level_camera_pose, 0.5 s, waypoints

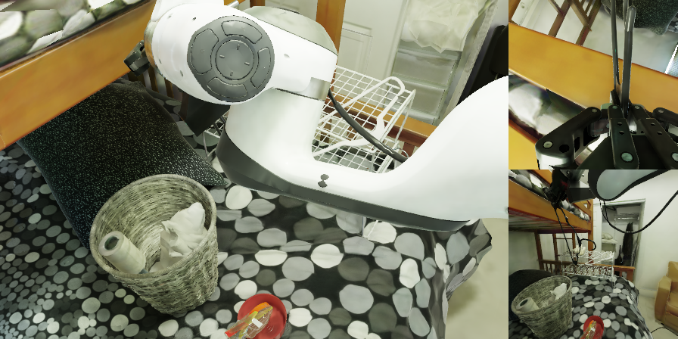R -148 307 601, -38 37 85, -75 41 -52, 7. Camera 1000, 0 70 71, 100 0 0
R463577400462537585425541448007

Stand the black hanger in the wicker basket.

R469580387461533586408493461000
